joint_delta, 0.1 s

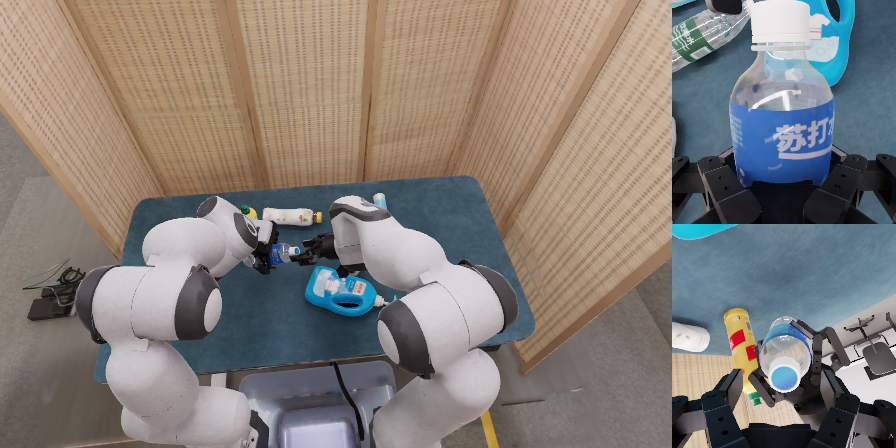R joints 28 -1 -6 -143 96 138 25, 463 39 228, 23 80 -55, -82 46 33, 68. L joints -5 5 -4 -140 -45 144 86, 488 120 150, 6 -43 -90, -97 18 -15, 52. Camera -158 -45 1252, 57 -2 -82, -3 -100 1

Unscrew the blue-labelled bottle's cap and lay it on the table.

R503501502499510498496476 L500500500500500500500460
